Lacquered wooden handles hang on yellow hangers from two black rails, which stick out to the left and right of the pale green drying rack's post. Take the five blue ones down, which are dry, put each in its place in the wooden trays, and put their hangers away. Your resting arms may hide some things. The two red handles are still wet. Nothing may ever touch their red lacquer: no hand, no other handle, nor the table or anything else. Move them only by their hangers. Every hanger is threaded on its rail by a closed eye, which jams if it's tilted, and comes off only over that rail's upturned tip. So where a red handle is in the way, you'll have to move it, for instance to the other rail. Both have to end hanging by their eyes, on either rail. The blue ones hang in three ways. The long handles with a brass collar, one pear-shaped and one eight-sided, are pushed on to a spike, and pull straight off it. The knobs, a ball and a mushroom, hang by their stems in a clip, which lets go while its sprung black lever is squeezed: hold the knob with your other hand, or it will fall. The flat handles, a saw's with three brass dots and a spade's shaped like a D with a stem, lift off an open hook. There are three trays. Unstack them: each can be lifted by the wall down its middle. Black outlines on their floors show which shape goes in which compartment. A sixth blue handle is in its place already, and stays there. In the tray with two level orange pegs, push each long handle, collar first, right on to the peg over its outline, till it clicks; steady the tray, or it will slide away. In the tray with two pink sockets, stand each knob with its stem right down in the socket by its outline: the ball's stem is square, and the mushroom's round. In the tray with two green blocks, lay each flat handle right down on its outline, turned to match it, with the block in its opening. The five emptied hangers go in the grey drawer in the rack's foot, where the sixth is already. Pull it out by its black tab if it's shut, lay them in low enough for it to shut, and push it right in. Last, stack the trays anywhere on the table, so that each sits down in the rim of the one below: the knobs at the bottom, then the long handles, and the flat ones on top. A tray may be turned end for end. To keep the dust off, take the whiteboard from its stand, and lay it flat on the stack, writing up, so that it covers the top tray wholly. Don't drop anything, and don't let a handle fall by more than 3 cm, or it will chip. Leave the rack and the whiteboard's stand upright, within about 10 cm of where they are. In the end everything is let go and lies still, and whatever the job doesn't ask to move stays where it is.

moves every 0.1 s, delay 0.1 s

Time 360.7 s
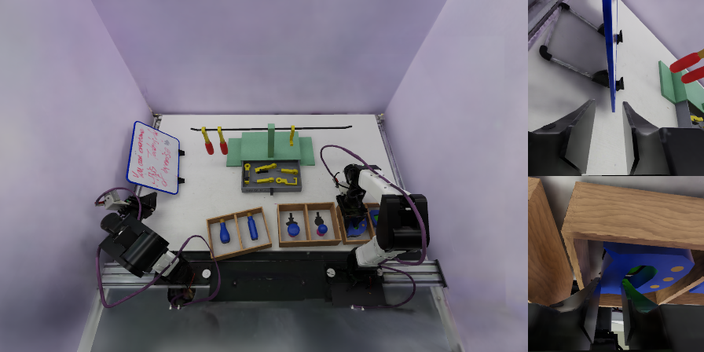C559 R579729332503598482599500515022 L389711357494514599575436513030

hold
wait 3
R500502497498500499490
R500504496497500499490
R500506495495500499490
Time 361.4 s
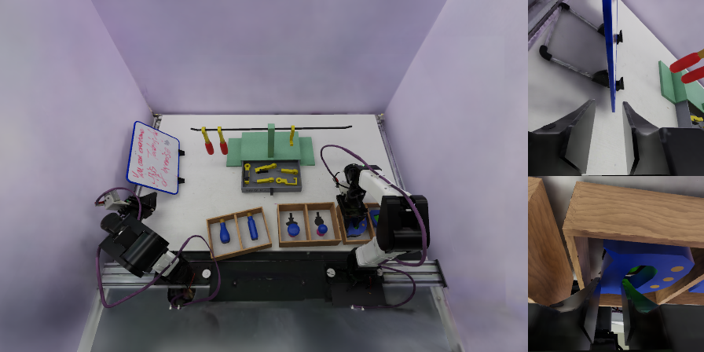C559 R579729332503598482599500515022 L389711357494514599575436513030

R500507495494501499490
R500506496495501499490
R500505497496500499490
R500503498
